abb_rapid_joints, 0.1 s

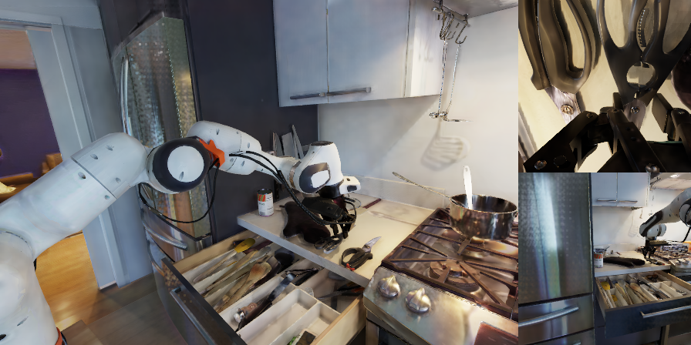R joints -9 59 -14 -58 15 131 -11, 801 -258 53, 22 -9 -97, 24 97 -3, 35. Camera 1 -564 506, 75 61 -25, 62 -78 -8
MoveAbsJ [-9.4,59.1,-14.3,-58.3,15.0,130.5,-10.9], vmax, fine, tool0;
g_MoveTo 34.8;

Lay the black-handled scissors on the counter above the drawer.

MoveAbsJ [-11.5,66.1,-12.8,-49.2,16.1,129.3,-10.9], vmax, fine, tool0;
g_MoveTo 0.0;
